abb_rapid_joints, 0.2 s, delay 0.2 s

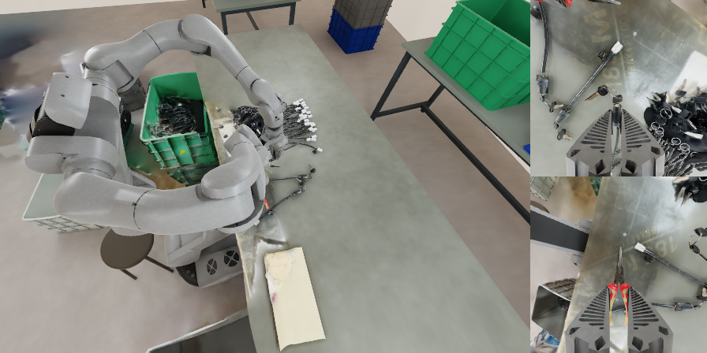R joints 40 -31 -125 -122 55 -54 32, 389 -87 63, 0 -1 -100, 96 29 0, 40. L joints -32 25 123 -90 -4 1 -62, 543 91 64, 12 7 -99, -48 88 1, 18. Camera 302 -506 949, 15 49 -86, 96 -29 1
T_ROB_R: MoveAbsJ [40.4,-30.5,-125.4,-121.8,54.6,-54.2,32.5], vmax, fine, tool0;
T_ROB_R: g_MoveTo 39.9;
T_ROB_L: MoveAbsJ [-31.9,25.1,123.5,-89.6,-3.9,1.2,-62.3], vmax, fine, tool0;
T_ROB_L: g_MoveTo 18.2;

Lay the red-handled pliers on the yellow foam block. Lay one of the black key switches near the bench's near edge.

T_ROB_R: MoveAbsJ [43.6,-35.2,-129.2,-124.3,50.4,-51.2,35.4], vmax, fine, tool0;
T_ROB_R: g_MoveTo 0.0;
T_ROB_L: MoveAbsJ [-34.0,27.7,124.2,-94.1,-2.7,0.0,-62.0], vmax, fine, tool0;
T_ROB_L: g_MoveTo 0.0;
